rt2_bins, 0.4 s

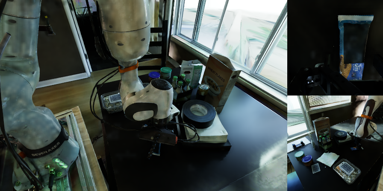R 392 -113 12, 0 0 -100, -73 69 0, 75. Camera 152 -407 626, 38 66 -65, 86 -51 -1

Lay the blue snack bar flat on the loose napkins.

0 127 128 130 128 128 128 154
